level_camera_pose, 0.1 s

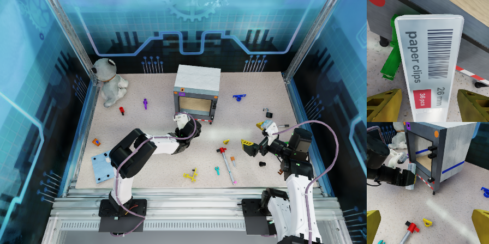R 260 760 396, -66 31 68, 72 -1 70, 93. L 20 939 531, 16 63 76, 91 -39 13, 57. Camera 984, -1 86 51, 100 1 0
R565690349434531568572499570093 L505735383516563576591461513057

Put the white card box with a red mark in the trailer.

L505735383516563576591461513052
